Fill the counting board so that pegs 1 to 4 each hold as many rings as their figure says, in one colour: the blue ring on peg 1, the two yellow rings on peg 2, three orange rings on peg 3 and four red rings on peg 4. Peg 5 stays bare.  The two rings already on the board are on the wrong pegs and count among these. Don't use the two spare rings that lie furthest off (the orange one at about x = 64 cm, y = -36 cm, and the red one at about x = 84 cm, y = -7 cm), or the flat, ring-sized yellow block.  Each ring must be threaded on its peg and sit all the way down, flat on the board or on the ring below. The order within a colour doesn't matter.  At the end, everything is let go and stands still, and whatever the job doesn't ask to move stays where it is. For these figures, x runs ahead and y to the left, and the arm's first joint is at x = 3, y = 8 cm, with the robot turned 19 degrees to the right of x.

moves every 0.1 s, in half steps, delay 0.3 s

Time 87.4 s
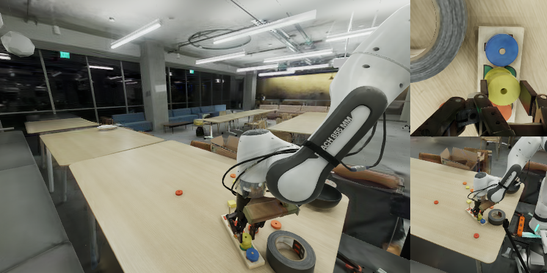C515 R529616359500600500404500473036e613475323

R499496498
R502496499
R502496499
R502496499
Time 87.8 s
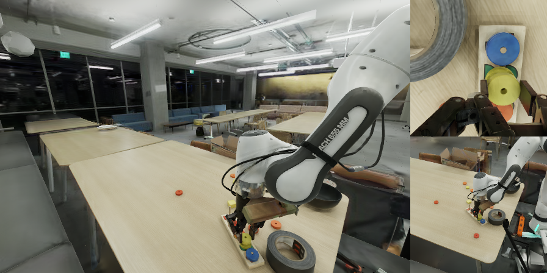C515 R529616359500600500404500473036e612476324

R502496499
R502496499
R502496499
R502496499
R502496499
R502496499
R502496499
R504498498
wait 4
R499506498
R497510499
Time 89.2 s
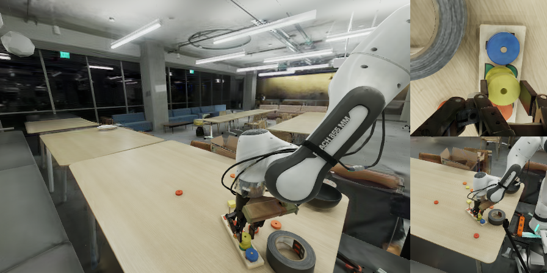C515 R529616359500600500404500473036e613475323

R499514498
R501518497
R499518498
R499518498
R497518499
R497516499
R496516500
R496514500
R496514500
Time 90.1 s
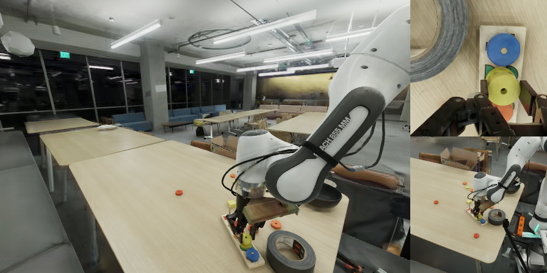C515 R529616359500600500404500473036e612475324

R496510502
R496506502
hold
hold
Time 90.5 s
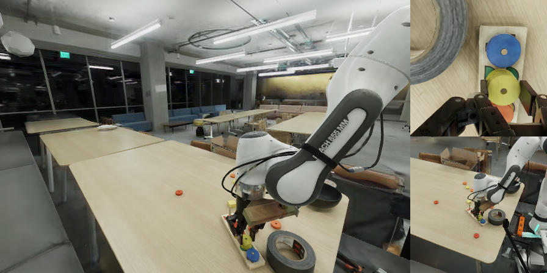C515 R529618359500600500404500473036e612476324

hold
hold
hold
R501498502500500500516
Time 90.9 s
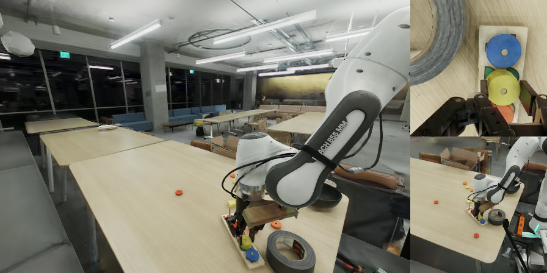C515 R529618359500600500404500473036e611476325

R501498502500500500516
R501498502500500500516
R501496502500500500511
R501476502
R501456502
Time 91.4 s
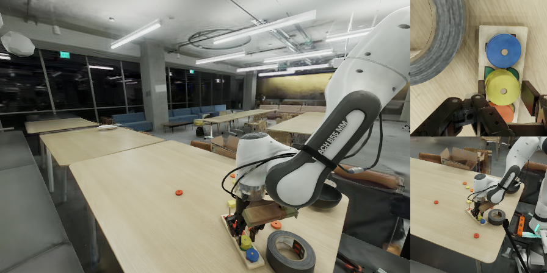C515 R529618359500600500404500473045e611476325

R506422519
R511390539
R524400581
R533424614
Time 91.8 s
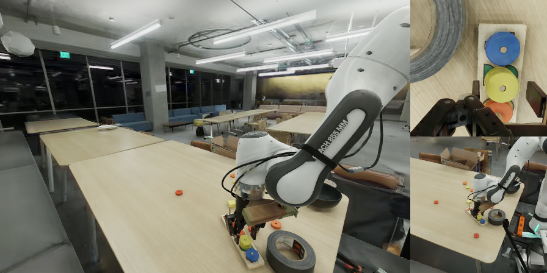C515 R528617359499600501404500473052e612476324

R541456637
R541482648493498499500
R535494650492496497500
R529500650492496497500
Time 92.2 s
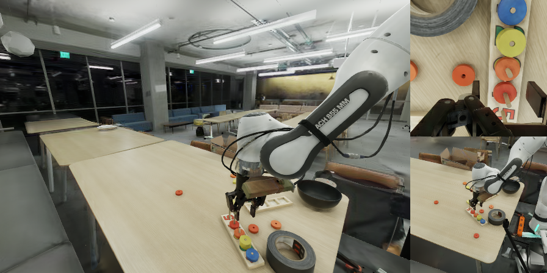C515 R531604373499600503403500474052e618474322

R525502652492496497500
R522502655495496498500
R522500655495494498500
R521500658495494498500
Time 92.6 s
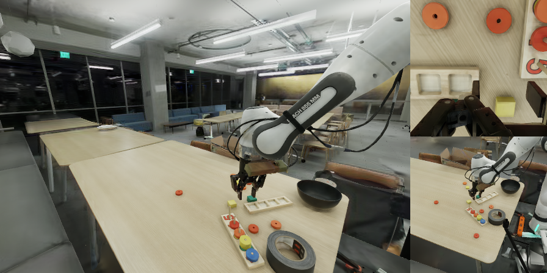C515 R539603396499600503403500476052e617475328

R520500656492494497500
R518500657493494499500
R513516639493494499500
R507530624494496500500
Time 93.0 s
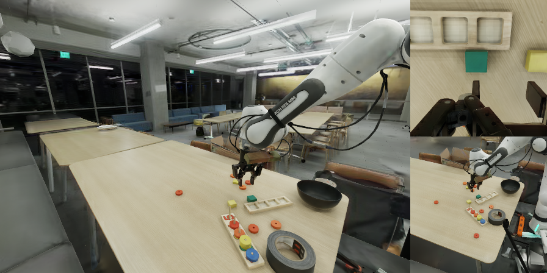C515 R544603420499600503403500476052e612479339

R497550583492496501500
R488564550492496501500
R480560521493496503500
R478548509493496505500
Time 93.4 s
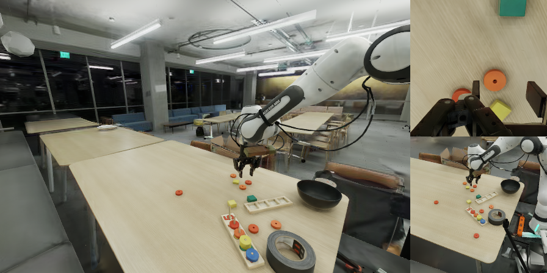C515 R550606442501600503403502475052e608485350

R478524505496496506500
R479506502496496506500
R481494501496496506500
R481490501496496506500
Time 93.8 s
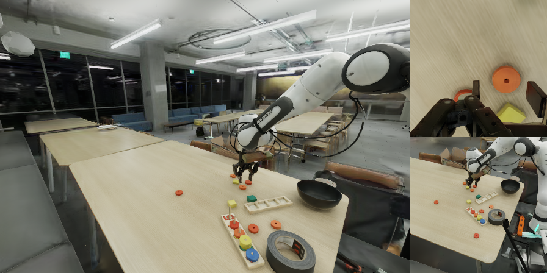C515 R551616446503600501403503475052e604490357

R482490499496496506500
R482492499496498506500
R486494497
R490496497
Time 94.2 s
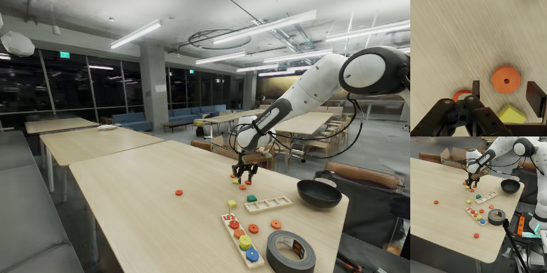C515 R550616447502600501403503475052e604491358

R496498495
R498500496
hold
hold
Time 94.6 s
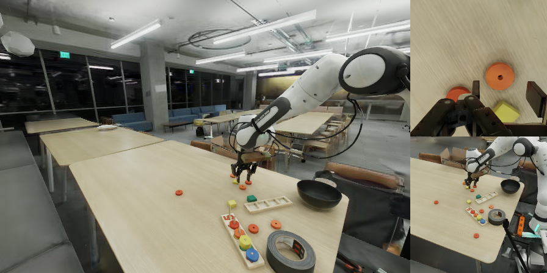C515 R548615447500600501403500474052e604491358

hold
hold
R500516500
R499532498
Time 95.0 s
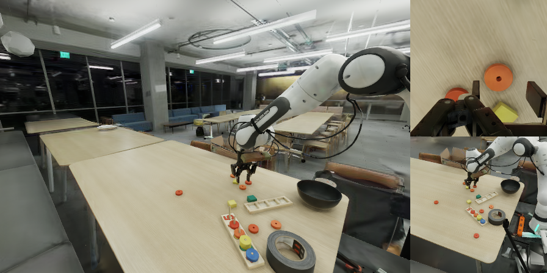C515 R548616446500600500403500474052e603492358

R500544500
R499548503
R498540505
R496530506
R496516506
R495506509
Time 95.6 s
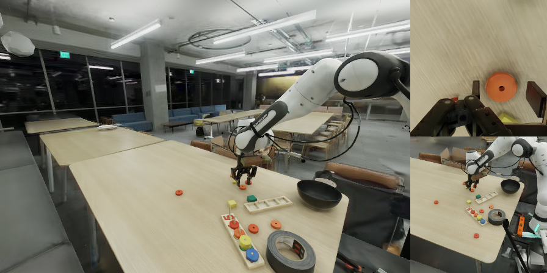C515 R549621445501600498403500474052e602493360

R495500509
R497498508
R496500506
R498500505
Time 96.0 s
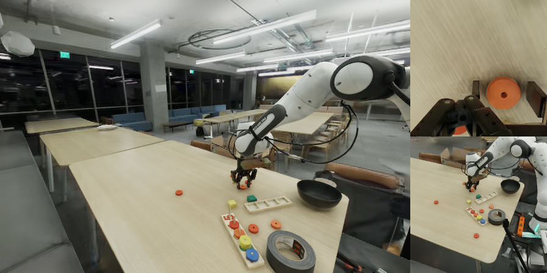C515 R549624445501600498403501474052e601495361

R497502503
hold
hold
R503502497
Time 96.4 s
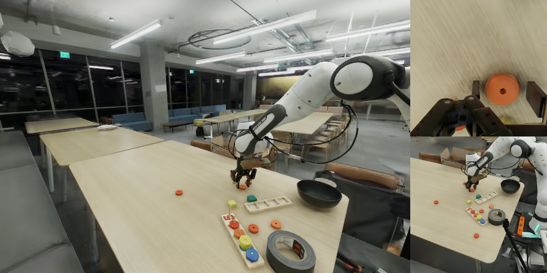C515 R548624446500600499403500474052e601495361

R503500497
R503500497
R503498497
R501498497
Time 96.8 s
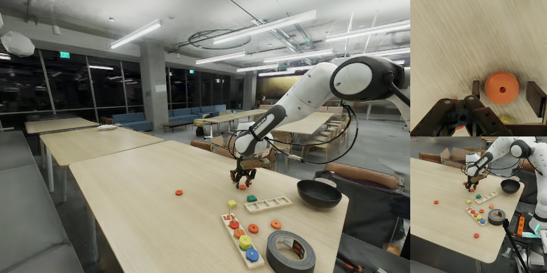C515 R548624447500600500403500474052e601495361

R501496497
R501496497
R501496497
R501496497
R501496497
R501496497
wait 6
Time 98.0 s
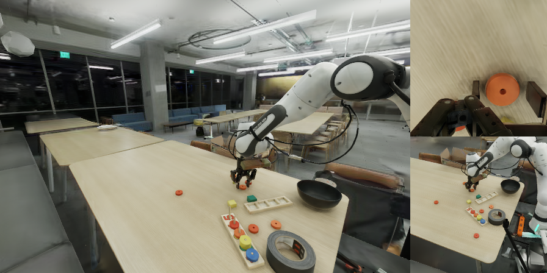C515 R548624446500600500403500474052e601494361

R501500502500500500460
R501500502500500500460
R501500502500500500460
R498500501500500500460
R498502501500500500464
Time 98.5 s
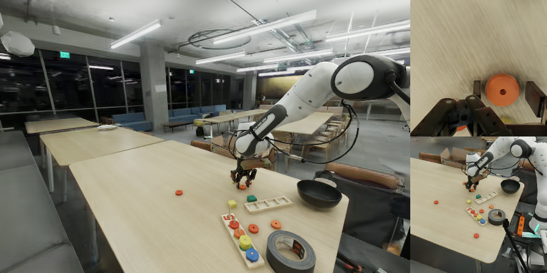C515 R548624446500600500403500474046e602494361

R498502501500500500464
R500502500500500500464
R501502502
R501502502
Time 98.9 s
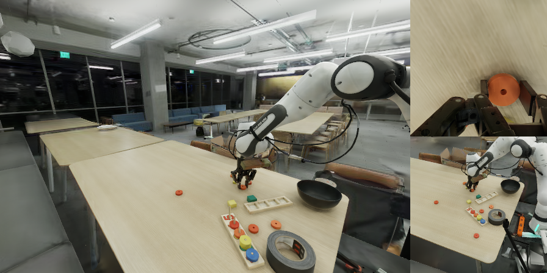C515 R548624446500600500403500474036e602494360

R501502502
R498500501
R498502501
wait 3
R498482501
R498462501
R499420498
R500382494
R492372454
R482378414
R473418369
R469456338
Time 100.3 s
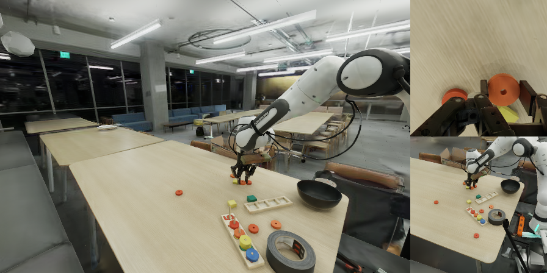C515 R547615447499600501403499474036e604491357

R472484324
R476494324
R477496332
R479494338
